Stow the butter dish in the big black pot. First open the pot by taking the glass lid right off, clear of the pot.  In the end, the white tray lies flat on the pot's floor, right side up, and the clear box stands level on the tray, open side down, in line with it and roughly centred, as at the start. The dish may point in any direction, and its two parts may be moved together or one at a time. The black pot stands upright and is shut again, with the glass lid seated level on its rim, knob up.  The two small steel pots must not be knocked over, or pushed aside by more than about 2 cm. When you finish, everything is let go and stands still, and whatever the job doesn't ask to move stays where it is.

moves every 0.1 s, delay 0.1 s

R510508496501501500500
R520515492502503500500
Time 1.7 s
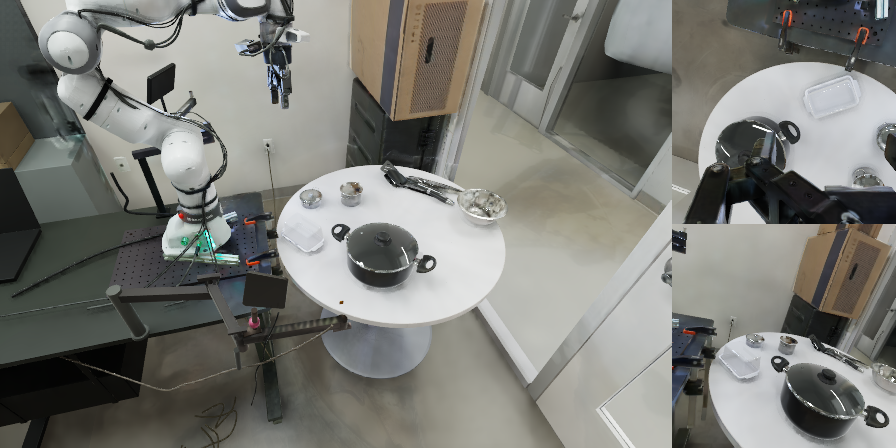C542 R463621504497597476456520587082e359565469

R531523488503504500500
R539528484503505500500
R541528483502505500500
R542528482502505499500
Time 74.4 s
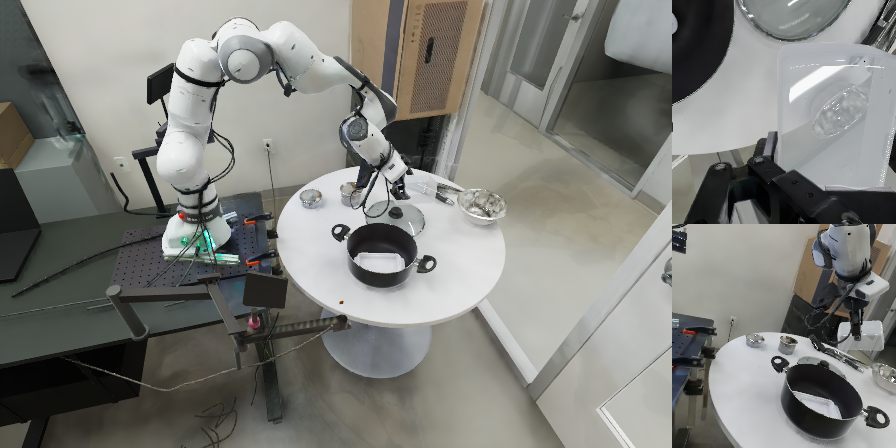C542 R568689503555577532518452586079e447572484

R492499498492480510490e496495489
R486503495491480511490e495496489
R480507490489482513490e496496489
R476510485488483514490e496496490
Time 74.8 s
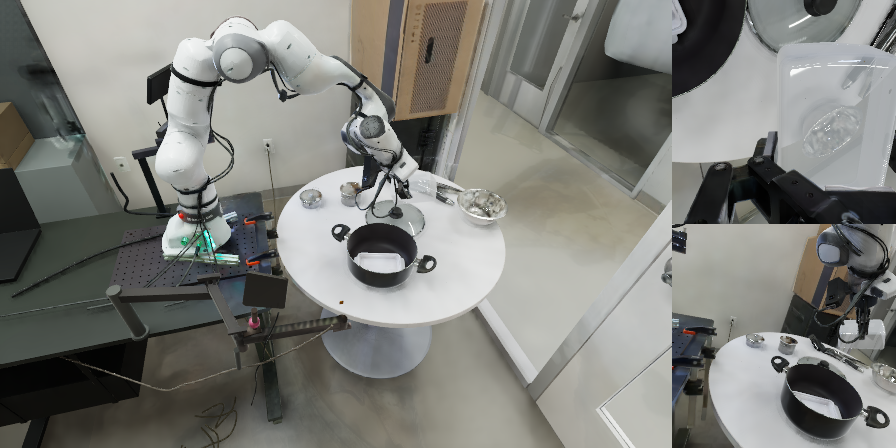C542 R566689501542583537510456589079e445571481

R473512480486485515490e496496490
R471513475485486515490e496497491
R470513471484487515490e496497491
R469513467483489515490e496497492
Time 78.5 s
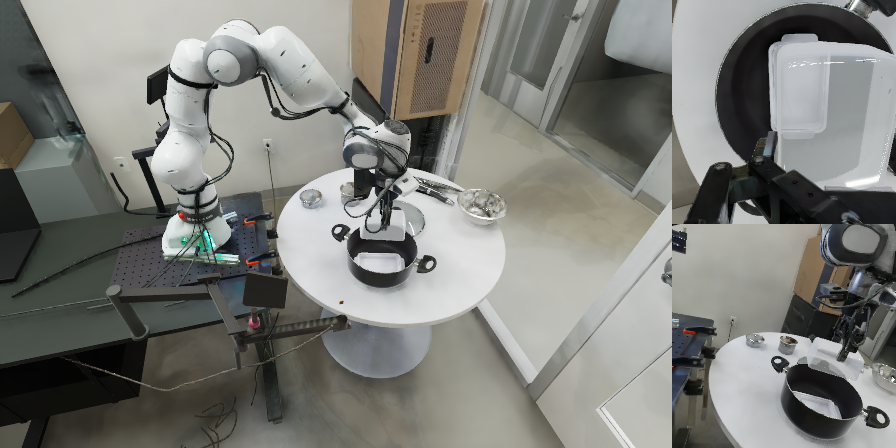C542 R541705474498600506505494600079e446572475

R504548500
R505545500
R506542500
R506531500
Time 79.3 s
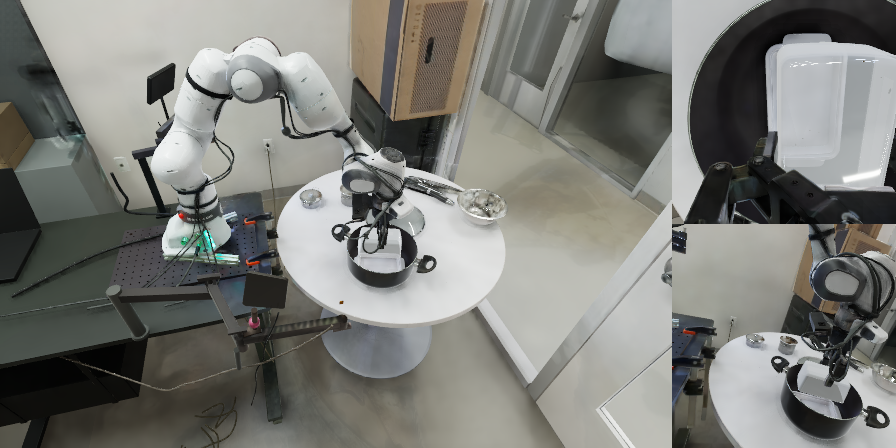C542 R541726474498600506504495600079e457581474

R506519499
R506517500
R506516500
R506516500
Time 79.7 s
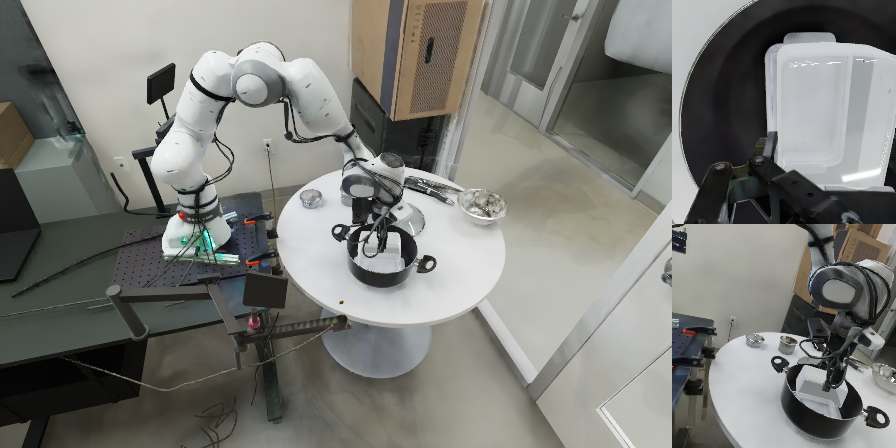C542 R541729474498600505504495600079e459583474

R506516499
R506513499
R506510499
R505507499
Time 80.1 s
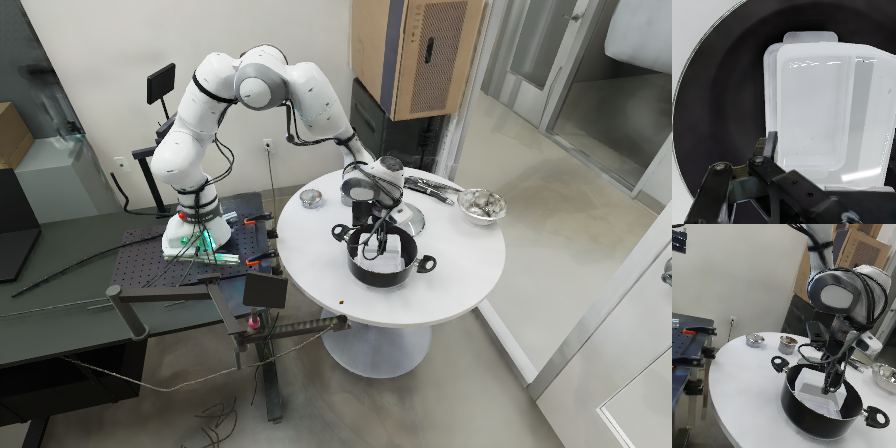C542 R541732474498600505504495600079e460585474

R505506499
R504505499
R502504499
R501502500
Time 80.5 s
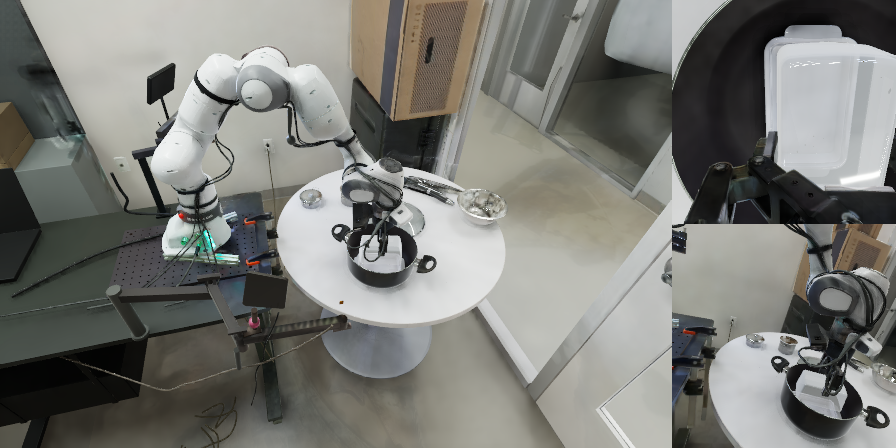C542 R542733474500600505503495600079e461586474

hold
hold
hold
hold
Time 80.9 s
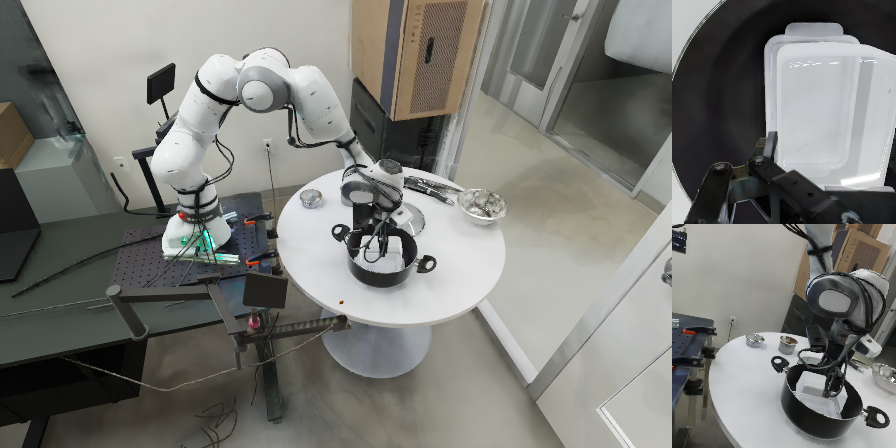C542 R542734474500600506503494600079e461586474

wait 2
R499506500
R499513501500498500490
R499514501
R499516501
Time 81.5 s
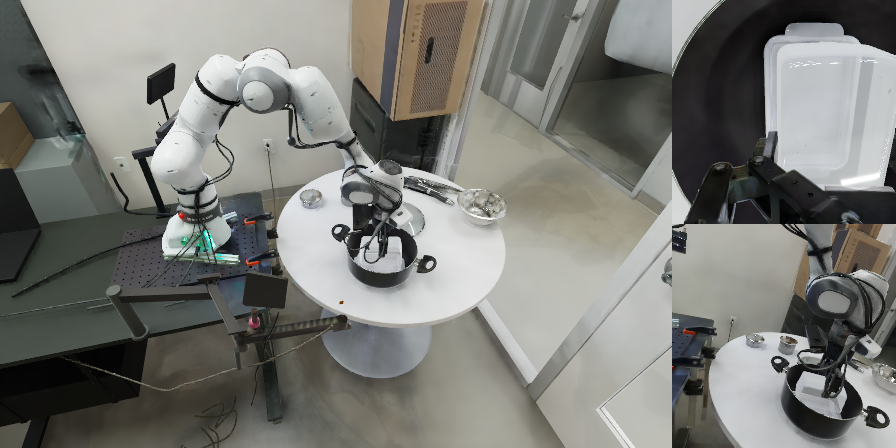C542 R542735474500600506502494600079e462587474

R501516501
R502512501
R502511501
R502511501
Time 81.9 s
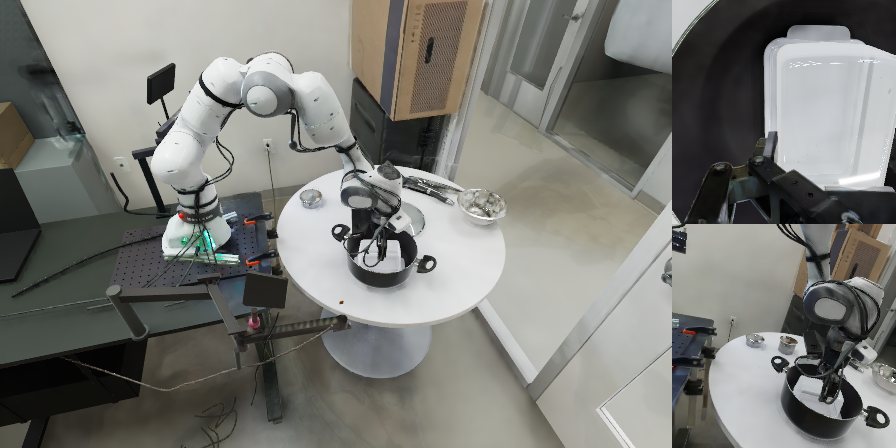C542 R542739474500600506501494600079e463589474

R502509501
R502509501
R502508501
R502508501
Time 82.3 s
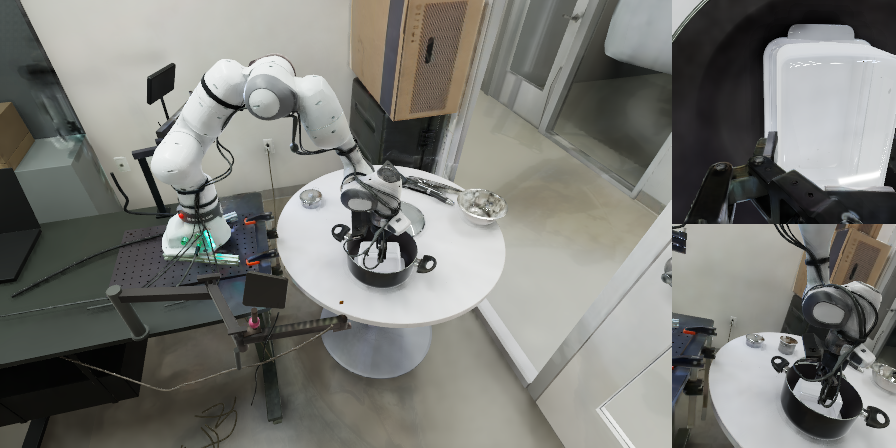C542 R542741473500600505501495600079e464591474

R502507501
R502505501
R502504502
R502503501
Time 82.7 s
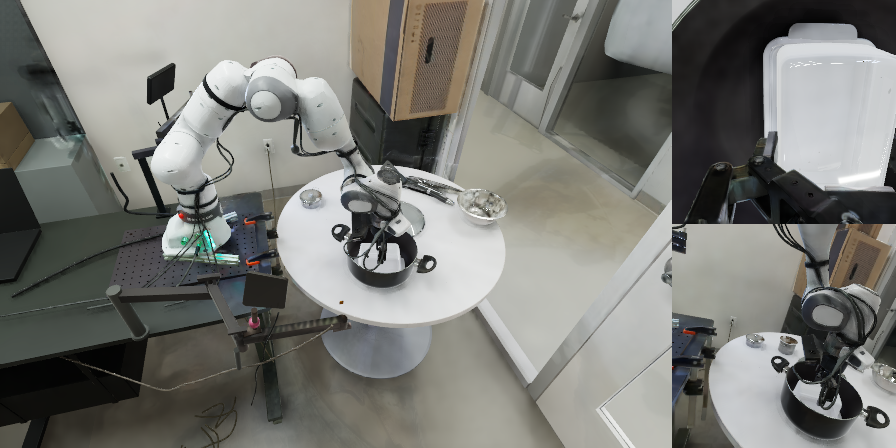C542 R542742473500600505501495600079e465592474

R501503501
R501503501
R501503501
R501502501
R500502501
R500502500
R500502500
R500502500
R500502500
R500502500
R500502500
R500502500500500501514
R500502500
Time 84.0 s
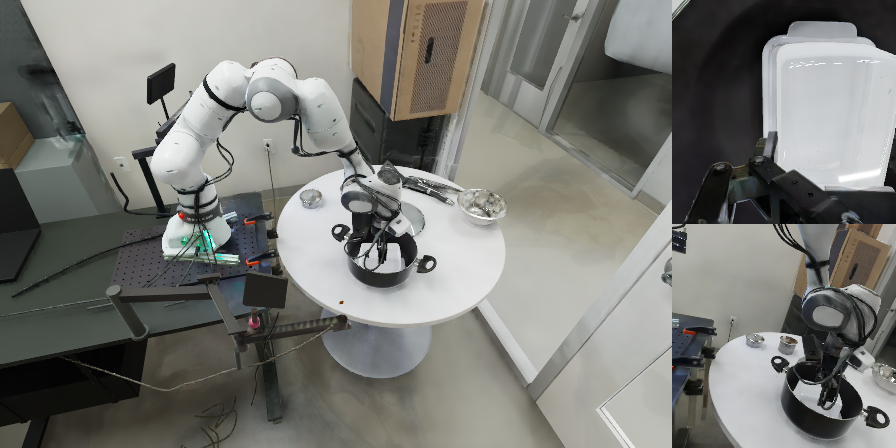C542 R542743474500600506501494600079e465592474

R499502500
hold
R500498499
R501494499
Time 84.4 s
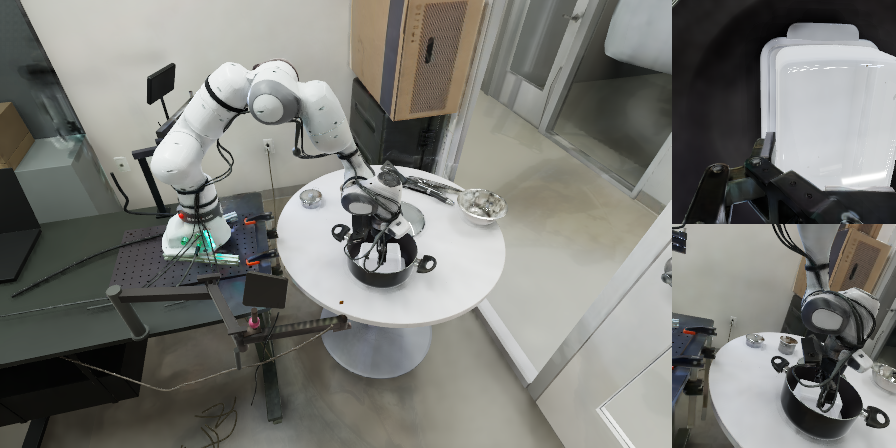C542 R542745474500600506501494600082e466593474

R500493499
R499493499
R497494499
R496495499
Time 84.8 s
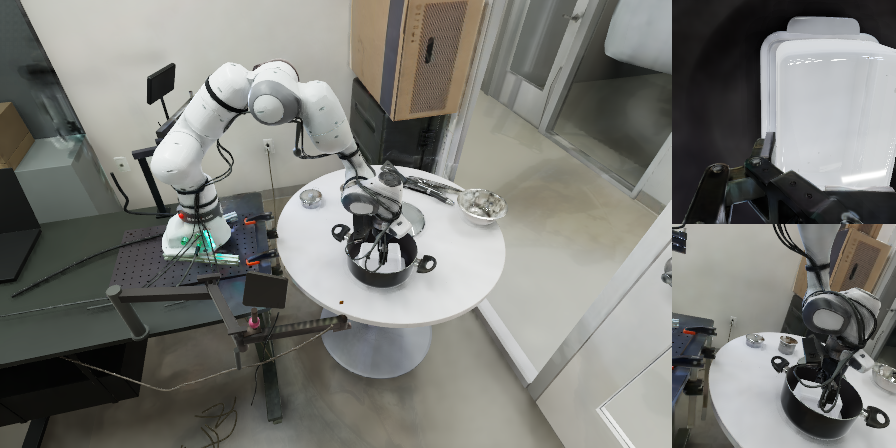C542 R543744474500600506501494600082e466594474

R496492499
R495489500
R495486500
R494484500
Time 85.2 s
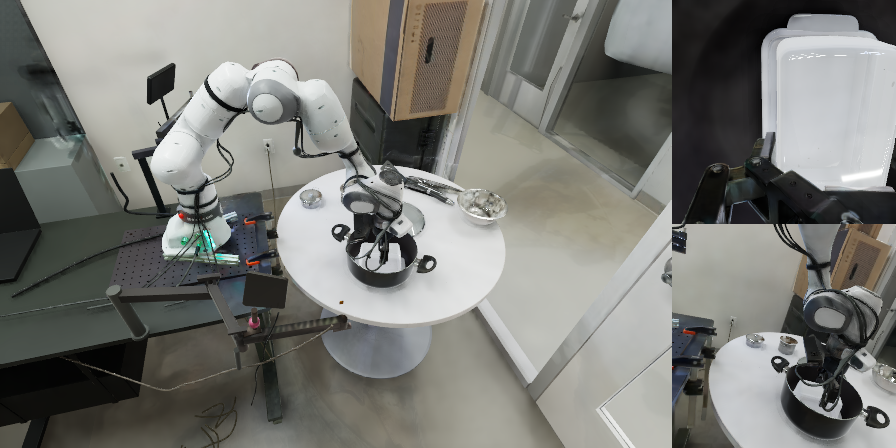C542 R544742474501600506501494600082e465592474

R493477500
R492471500
R492456502
R492443503
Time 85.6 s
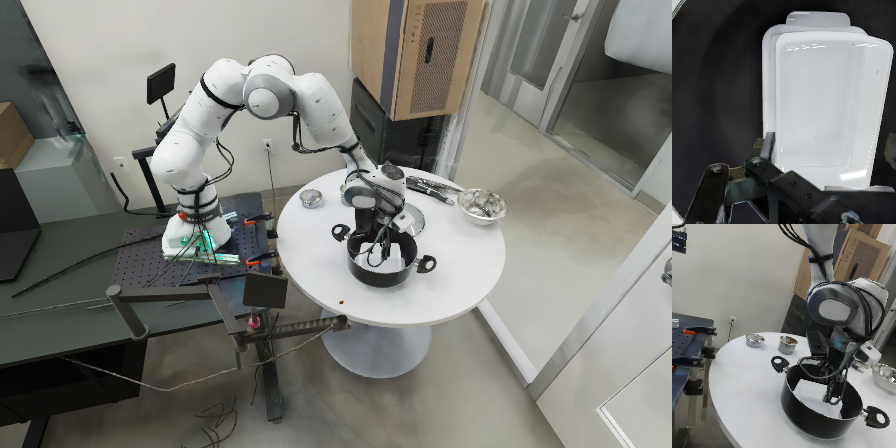C542 R545736474500600506501494600082e462588474

R495446515
R498455527
R500467538
R502483545498501501500
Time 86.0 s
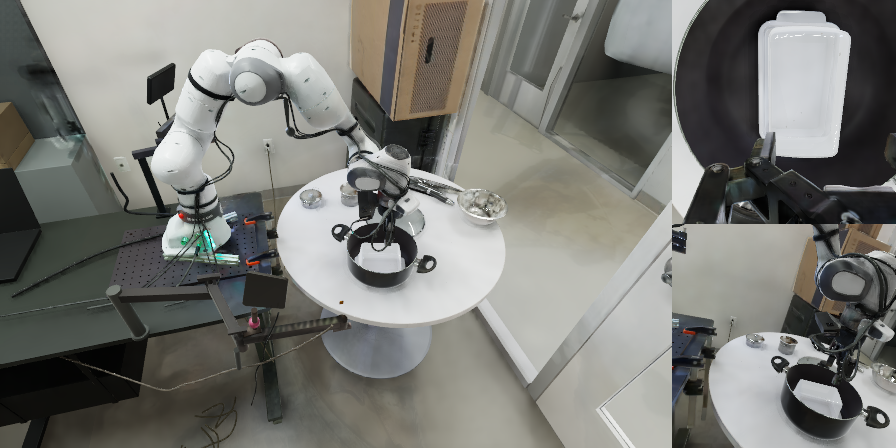C542 R547720479501600507500493600082e457581476

R506494547497502501500
R510500547497502501500
R510502533497502501500
R514505531496501501500
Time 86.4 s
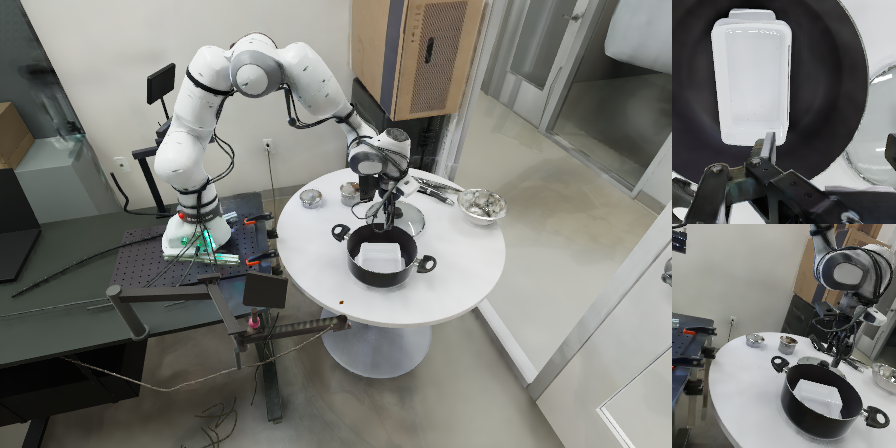C542 R548717492501600507500493600082e455580481

R517507532496501501500
R520509537496501501500
R517509531496501501500
R518510533496501501500
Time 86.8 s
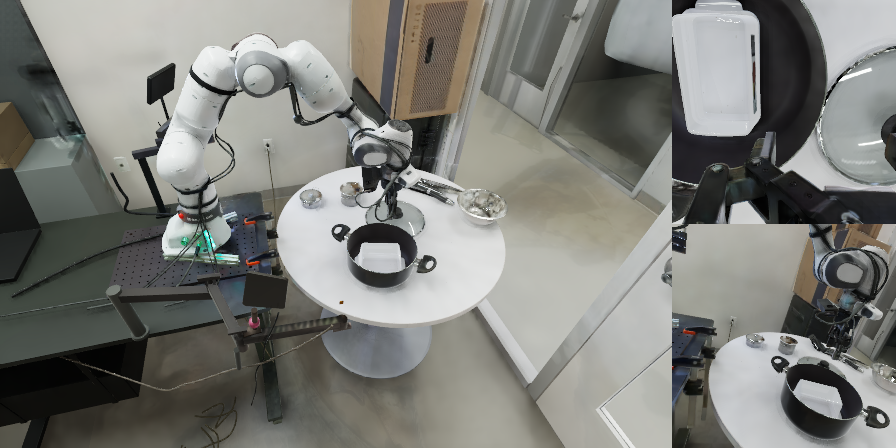C542 R551716503500600506500494600082e457582485

R519510535496502501500
R522509539496502500500
R519509531496502500500
R519510533496501500500
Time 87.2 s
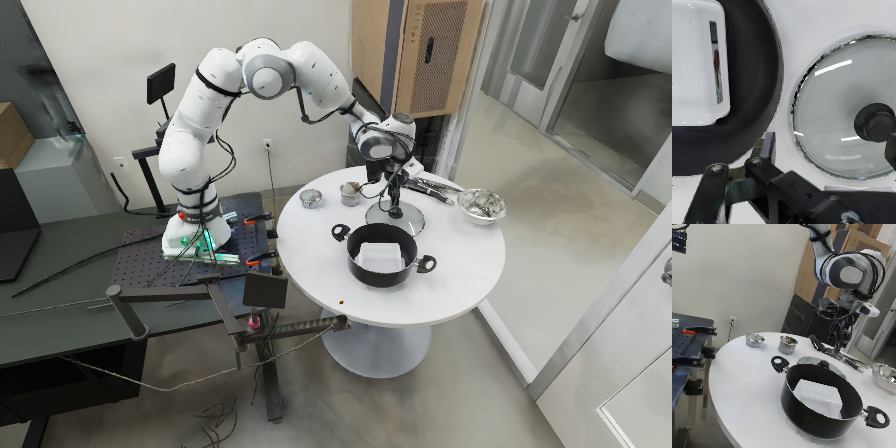C542 R555716516500600506500494600082e459586490

R520510534496501500500
R521510536495501500500
R519510531496501500500
R517513528496501500500
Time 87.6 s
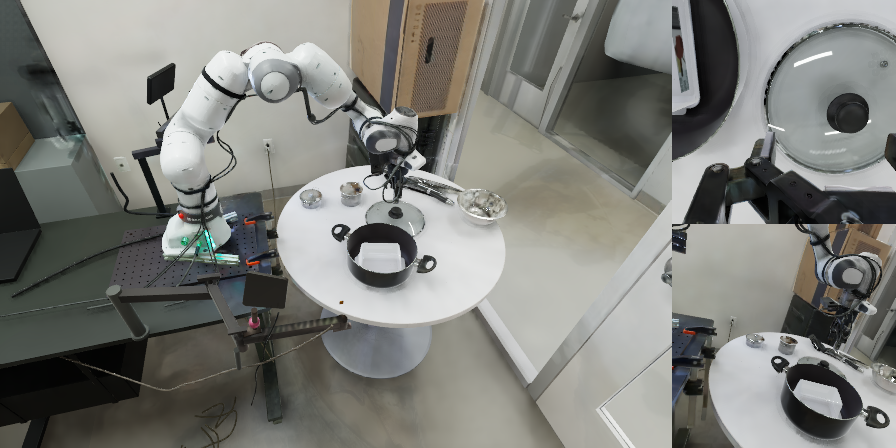C542 R559716526500600505500495600082e461590494

R516516522496502500500
R515517518496502500500
R514517516495502500500
R512515514495501500500
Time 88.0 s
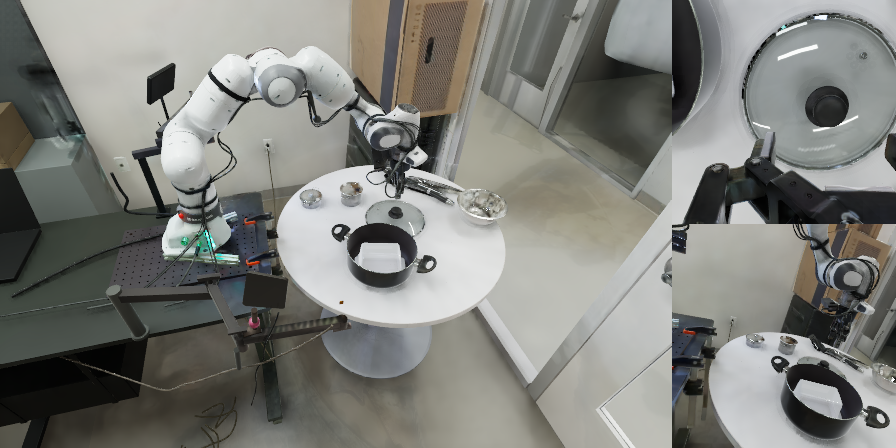C542 R561718532500600505501495600082e463594497

R511514512496501500500
R510512510496501500500
R509512508496501499500
R509512508496501499500
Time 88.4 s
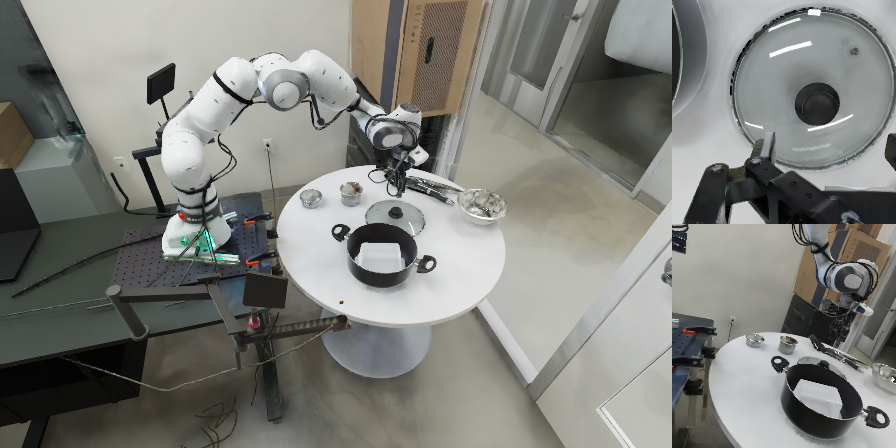C542 R563720536499600505500495600082e465597499

R508512508496501499500
R507511506496501500500
R506510503496501500500
R505509501496502500500
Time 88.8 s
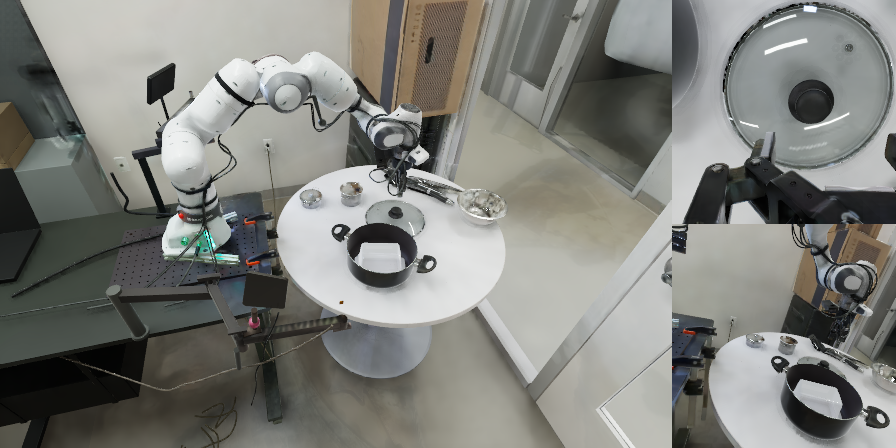C542 R564720538499600505500495600082e465599500

R505508500496502499500
R504508500496501499500
R504508500496501499500
R503508500496501499500
